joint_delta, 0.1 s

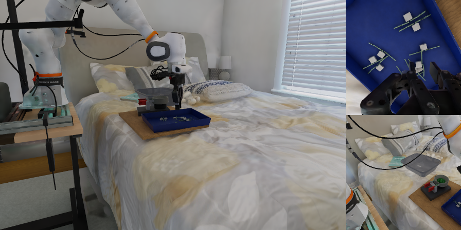R joints -27 39 -1 -104 2 146 6, 583 -303 100, 5 1 -100, 59 81 3, 33. Camera 164 -1309 344, 35 90 -25, 93 -36 0

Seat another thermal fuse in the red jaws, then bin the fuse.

R501516502515500502498499
